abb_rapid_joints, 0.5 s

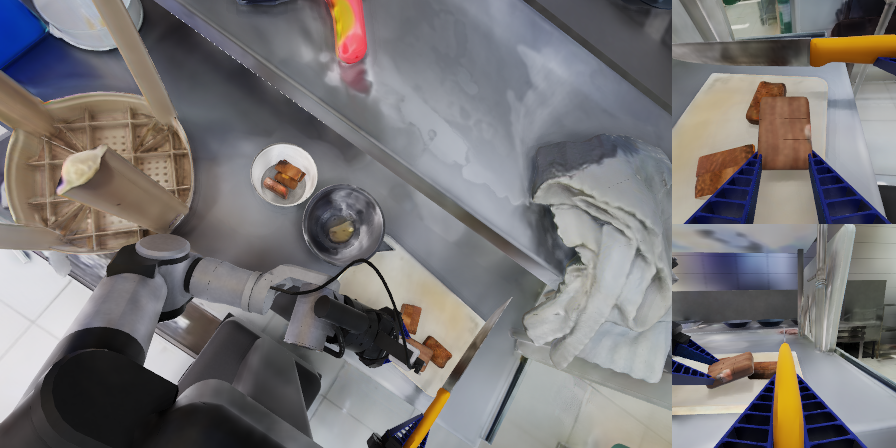R joints 53 -22 27 -101 -25 -67 -107, 153 -268 76, 98 -12 18, -12 -99 0, 19. L joints -30 26 -54 -116 41 46 110, 253 -165 48, 14 -86 -50, -99 -10 -11, 43. Camera 213 147 760, 24 -5 -97, 56 -81 18
T_ROB_R: MoveAbsJ [53.0,-22.5,26.9,-101.1,-24.7,-67.3,-107.1], vmax, fine, tool0;
T_ROB_R: g_MoveTo 19.0;
T_ROB_L: MoveAbsJ [-29.7,26.1,-54.2,-116.4,40.9,45.7,109.5], vmax, fine, tool0;
T_ROB_L: g_MoveTo 43.4;

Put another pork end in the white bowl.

T_ROB_R: g_MoveTo 0.0;
T_ROB_L: MoveAbsJ [-19.0,26.4,-48.5,-130.9,24.5,61.5,94.8], vmax, fine, tool0;
T_ROB_L: g_MoveTo 41.5;
